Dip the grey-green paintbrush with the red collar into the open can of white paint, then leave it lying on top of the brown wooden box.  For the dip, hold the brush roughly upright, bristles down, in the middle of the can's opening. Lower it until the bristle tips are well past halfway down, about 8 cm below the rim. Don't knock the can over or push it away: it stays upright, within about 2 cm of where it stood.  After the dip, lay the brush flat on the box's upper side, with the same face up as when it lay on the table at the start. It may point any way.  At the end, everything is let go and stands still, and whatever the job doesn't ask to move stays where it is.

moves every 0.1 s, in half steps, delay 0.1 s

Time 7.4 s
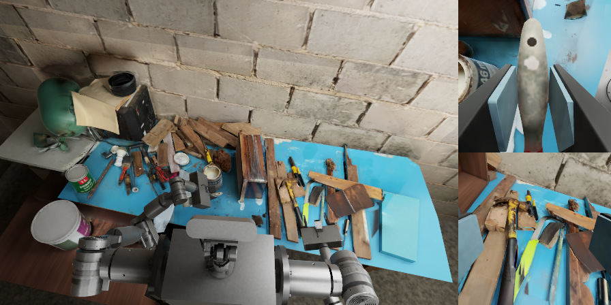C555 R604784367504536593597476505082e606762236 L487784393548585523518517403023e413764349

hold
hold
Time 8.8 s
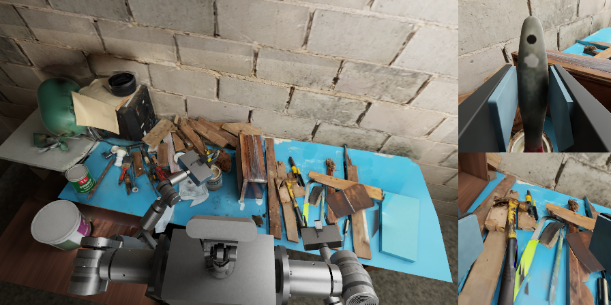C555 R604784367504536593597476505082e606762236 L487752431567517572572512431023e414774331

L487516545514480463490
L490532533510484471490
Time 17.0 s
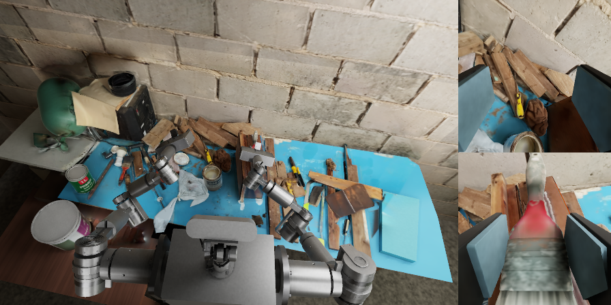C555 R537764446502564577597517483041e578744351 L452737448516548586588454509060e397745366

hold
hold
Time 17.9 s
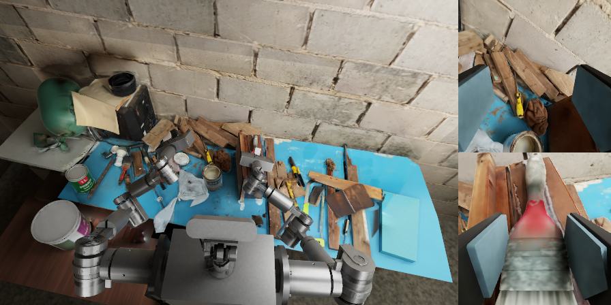C555 R535774444502564577597517484041e579747349 L451737448516548586588454509060e398745366

R502500502502500500514
R502502500500500500511
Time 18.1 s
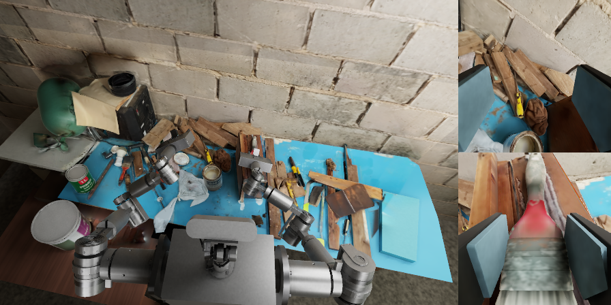C555 R536773445502563578597517484043e580747349 L452737448516548586588454509060e398745366

R502500500500500500507
hold
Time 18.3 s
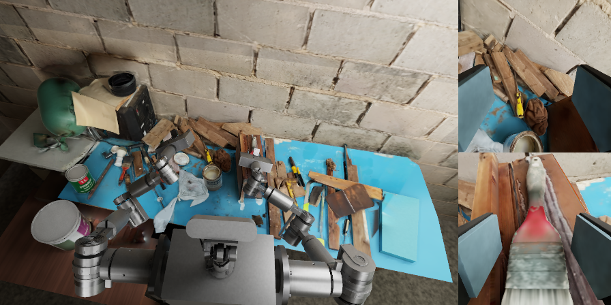C555 R536773445502563578597517484052e580747349 L452737448516548586588454509060e398745366

hold
hold
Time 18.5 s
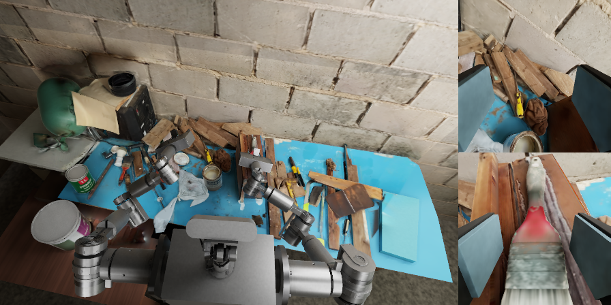C555 R536773445502563578597517484051e580747349 L451737448516548586588454509060e398745366

R502482496
R506466494
R513444483500500500530
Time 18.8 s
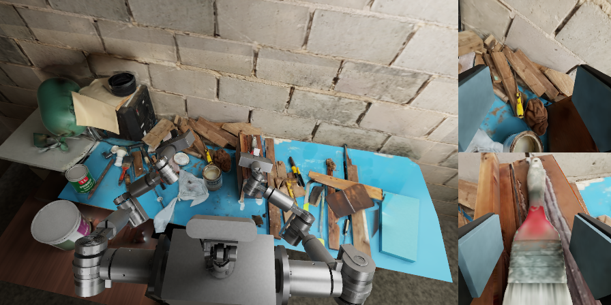C555 R536770444502563577597517484051e581746350 L451737448516548586588454509060e398745366

R520430473500500500530
R528422460502498500516
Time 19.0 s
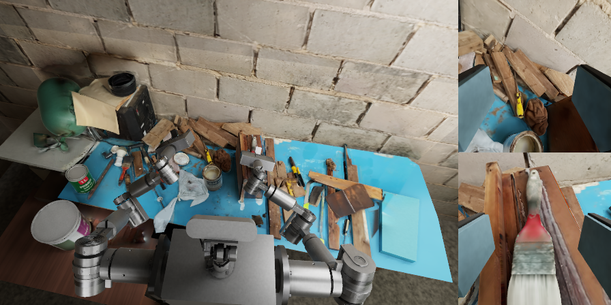C555 R538763440502563577597517483081e583745351 L451737448516548586588454509060e398745366

R533422454
R530438460
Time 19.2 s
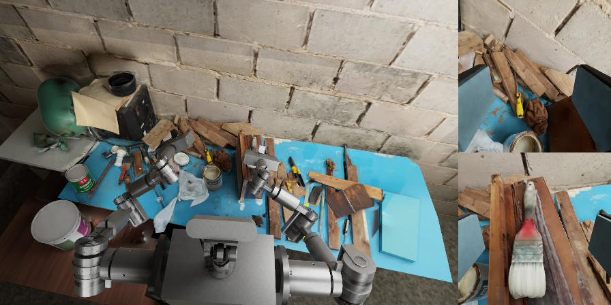C555 R542754435502563578597517484081e585744352 L452737448516548586588454509060e398745366

R522454471
R511478485e512490507
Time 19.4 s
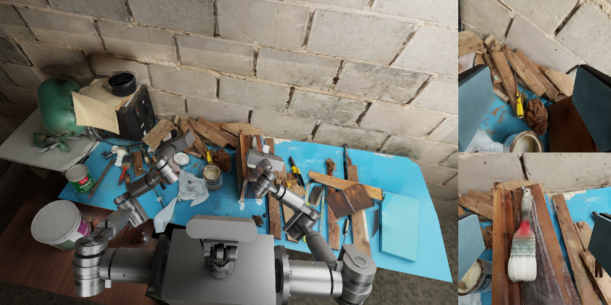C555 R545749432502563578597517484081e586743353 L452737448516548586588454509060e398745366

R502492496e508492506
hold
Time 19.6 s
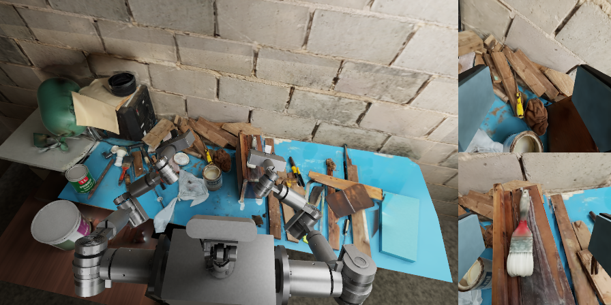C555 R545749431501563578597517484081e587743353 L452737448516548586588454509060e398745366

hold
hold
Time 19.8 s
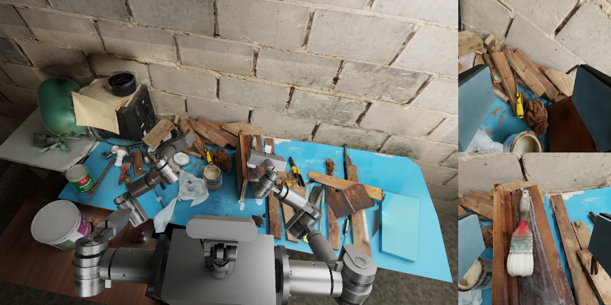C555 R545748431501563578597517484081e587743353 L452737448516548586588454509060e398745366

hold
hold
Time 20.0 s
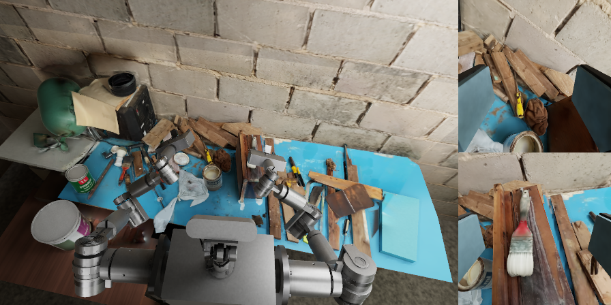C555 R545748431501563578597517484081e587743353 L452737448516548586588454509060e398745366

hold
hold
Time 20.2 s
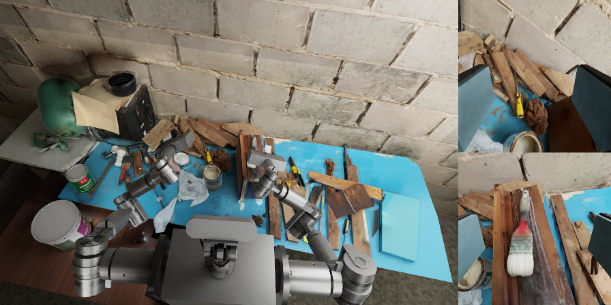C555 R545748431501563578597517484081e587743353 L452737448516548586588454509060e398745366

hold
hold
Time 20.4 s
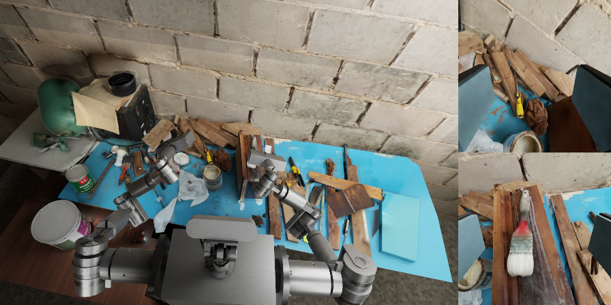C555 R545748431501563578597517484081e587743353 L451737448516548586588454509060e398745366

hold
hold
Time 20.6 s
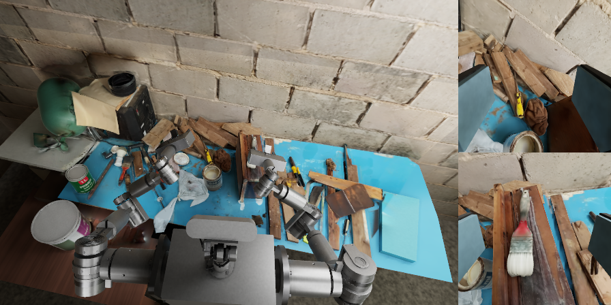C555 R545748431501563578597517484081e587743353 L451737448516548586588454509060e398745366

hold
hold
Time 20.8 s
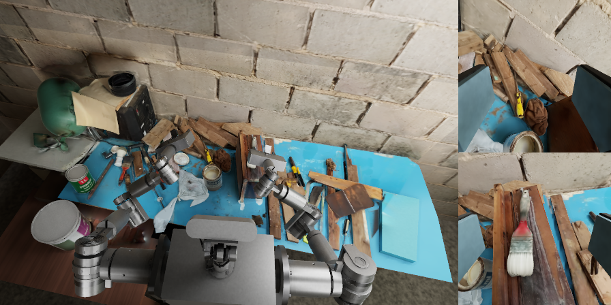C555 R545748431501563578597517484081e587743353 L452737448516548586588454509060e398745366

done
